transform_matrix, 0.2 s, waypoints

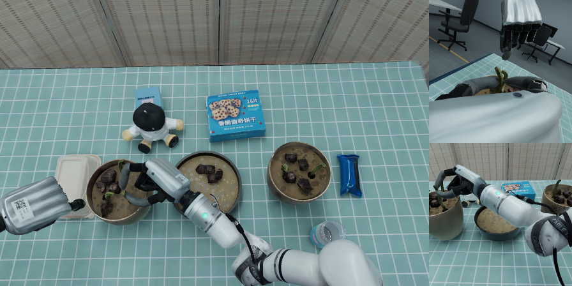R 389 179 192, -33 93 -17, 87 37 33, 5, tips 2 108 112, -8 119 139, -13 84 77, -31 89 70, -47 89 61. L 349 306 189, 0 0 -100, 50 -87 0, 34, tips -2 93 126, 15 123 152, 17 85 87, 30 82 75, 47 84 65. Camera 220 -23 861, 39 0 -92, -3 -100 -1
right matrix: -0.372 0.867 -0.332 0.389 0.033 0.369 0.929 0.179 0.928 0.334 -0.166 0.192; gripper: 0.005; thumb: 0.002 0.108 0.112; index: -0.008 0.119 0.139; middle: -0.013 0.084 0.077; ring: -0.031 0.089 0.070; little: -0.047 0.089 0.061
left matrix: 0.865 0.502 -0.004 0.349 0.502 -0.865 -0.001 0.306 -0.004 -0.001 -1.000 0.189; gripper: 0.034; thumb: -0.002 0.093 0.126; index: 0.015 0.123 0.152; middle: 0.017 0.085 0.087; ring: 0.030 0.082 0.075; little: 0.047 0.084 0.065

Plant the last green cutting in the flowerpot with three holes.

right matrix: -0.372 0.867 -0.332 0.387 0.040 0.373 0.927 0.179 0.927 0.332 -0.173 0.191; gripper: 0.024; thumb: 0.002 0.106 0.116; index: -0.009 0.125 0.141
left gripper: 0.039; thumb: -0.002 0.093 0.125; index: 0.015 0.122 0.151
